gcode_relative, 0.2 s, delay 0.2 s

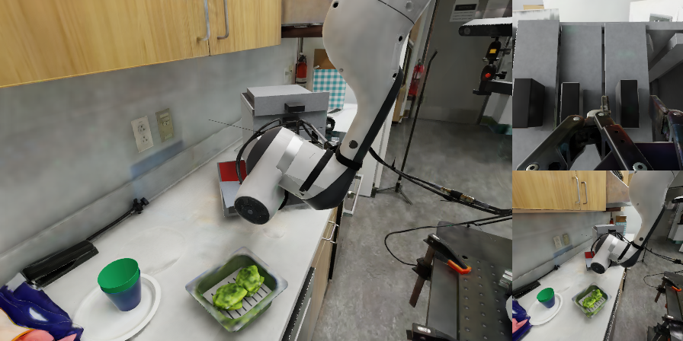R 586 -114 257, 30 -95 0, 0 0 -100, 44. Camera 241 512 545, 53 -70 -47, -80 -59 -3

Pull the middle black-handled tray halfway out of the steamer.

G91 G1 X-0.3 Y0.2 Z0.5 A0.0 B0.0 C0.0 S44.3
